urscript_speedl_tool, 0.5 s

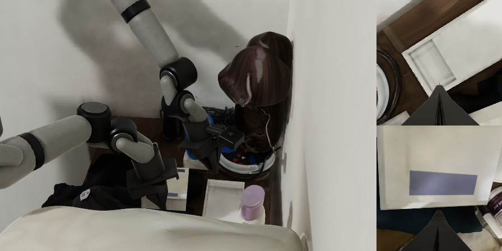R -50 831 854, 25 96 -11, 96 -24 16, 0. L 58 853 1000, 33 92 -20, -62 6 -78, 0. Camera 934, 0 59 81, 100 0 0

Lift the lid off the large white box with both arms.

speedl(in_tool([-0.001, 0.000, 0.000, 0.00, 0.00, 0.00]), a=5) # right
rq_move(255) # right
speedl(in_tool([0.027, -0.005, 0.023, 0.11, -0.03, 0.08]), a=5) # left
rq_move(255) # left
